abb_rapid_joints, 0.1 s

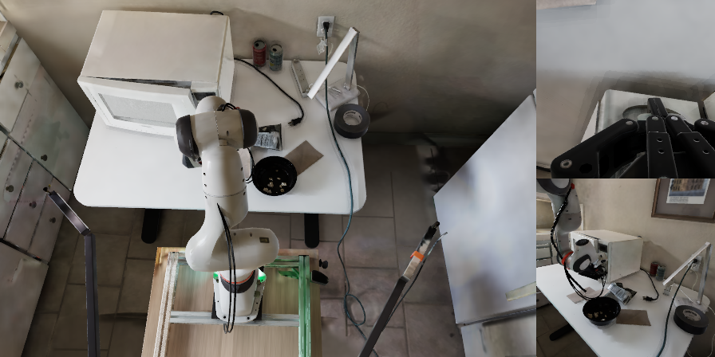R joints 8 38 6 -130 5 203 -10, 620 153 47, 53 15 -83, -28 96 -1, 0. Camera -294 -109 1428, 45 2 -89, 4 -100 0
MoveAbsJ [8.3,38.4,5.9,-130.3,4.5,202.7,-10.4], vmax, fine, tool0;
g_MoveTo 0.2;

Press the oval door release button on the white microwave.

MoveAbsJ [8.4,38.7,5.6,-129.1,4.3,201.9,-9.9], vmax, fine, tool0;
g_MoveTo 0.0;
